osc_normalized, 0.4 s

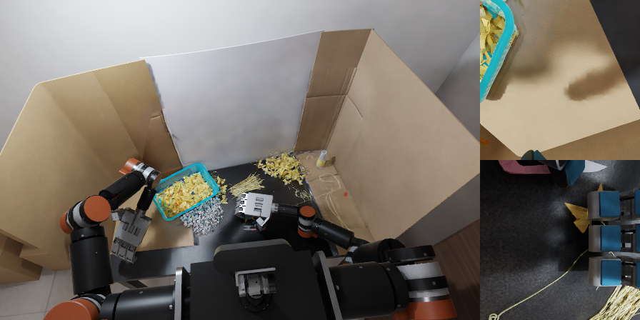R 411 -42 16, 9 -7 -99, -78 -62 -3, 15, tips -98 -69 133, -88 -94 123, -64 -112 122, -38 -128 118. L 397 482 142, 59 0 -81, -81 1 -59, 145, tips -104 35 147, -157 205 127, -127 221 126, -94 234 127. Camera -110 30 1285, 57 -4 -82, -10 -99 -2

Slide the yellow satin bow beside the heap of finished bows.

[0.081, -0.399, 0.009, 0.003, -0.013, -0.174, 0.76, 0.000, 0.000, 0.000, 0.000, 0.000, 0.000, 0.000, 0.000, 0.000, 0.000, 0.000, 0.000, 0.000, 0.000, 0.000, 0.000, 0.000, 0.000, -0.99, 0.000, 0.000, 0.000, 0.000, 0.000, 0.000, 0.000, 0.000, 0.000, 0.000, 0.000, 0.000]
